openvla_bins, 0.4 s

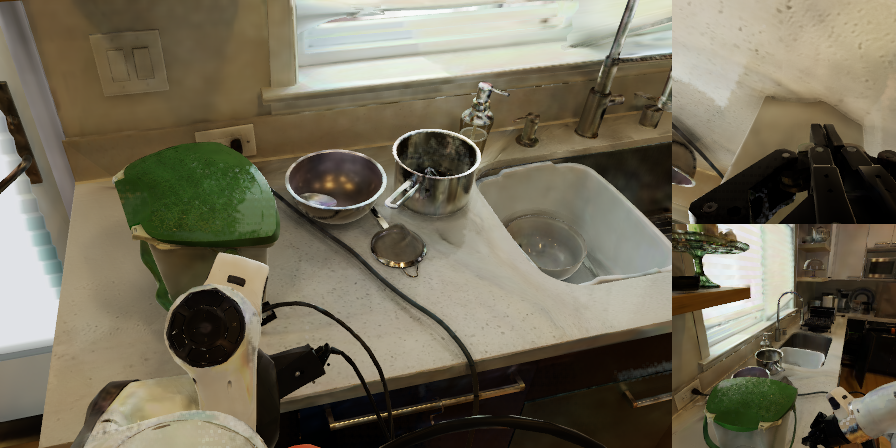R -145 157 867, -8 20 98, -87 46 -17, 1. Camera 770, 1 -76 -64

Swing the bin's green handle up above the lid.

123 123 134 132 127 128 2
